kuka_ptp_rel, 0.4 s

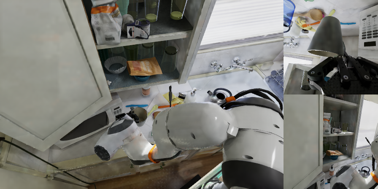R joints 20 12 15 -128 -73 118 122, 550 155 276, 54 -62 -58, 66 73 -17, 10. Camera 171 317 1046, 49 -30 -82, -52 -86 0

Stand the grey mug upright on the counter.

PTP_REL {A1 0.97, A2 7.61, A3 -0.57, A4 -2.51, A5 -14.12, A6 4.86, A7 9.85}
GRIP(0.1)
